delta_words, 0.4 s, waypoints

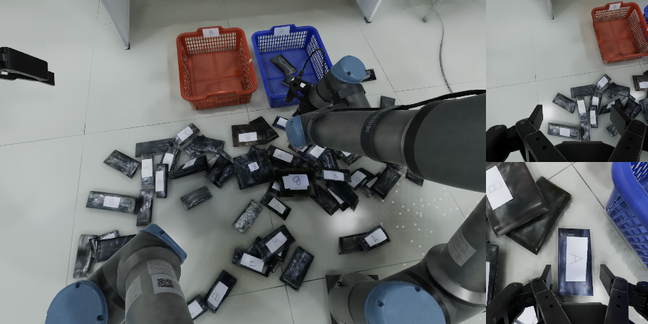R 181 730 489, -28 95 13, 41 0 91, 67. L -366 311 295, -3 87 48, 100 2 2, 88. Camera 753, 1 91 42, 100 -1 0

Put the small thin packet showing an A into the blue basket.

R left 3 down 9 away 1 close 40
